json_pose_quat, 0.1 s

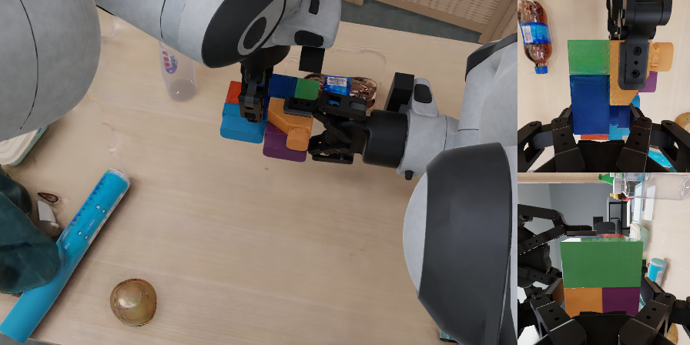R 480 -4 208, 2 100 -2, 0 -2 -100, 85. L 506 41 230, 0 1 -100, -100 1 0, 55. Camera 76 -33 897, 42 7 -90, 17 -99 0
{"right": {"position": [0.480, -0.004, 0.208], "rotation": [0.700, -0.714, 0.006, -0.009], "gripper": 0.085}, "left": {"position": [0.506, 0.041, 0.230], "rotation": [0.002, -0.702, 0.712, 0.004], "gripper": 0.055}}

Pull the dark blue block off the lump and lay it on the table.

{"right": {"rotation": [0.701, -0.713, 0.006, -0.009], "gripper": 0.081}, "left": {"gripper": 0.015}}
